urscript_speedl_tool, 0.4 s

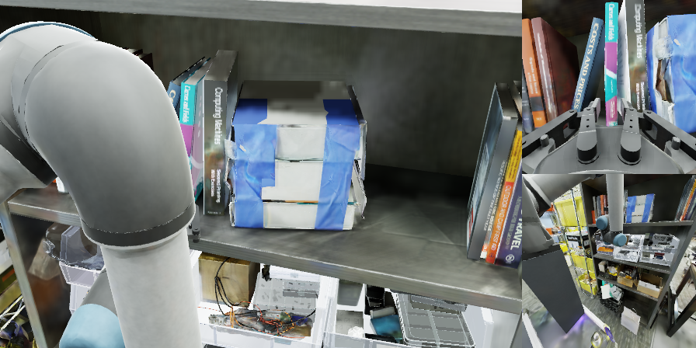R -140 400 691, 21 -17 96, 97 12 -19, 34. Camera 460, 0 47 89, 100 0 0

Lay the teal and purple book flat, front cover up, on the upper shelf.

speedl(in_tool([-0.006, -0.001, 0.040, -0.02, 0.01, -0.03]), a=5)
rq_move(154)
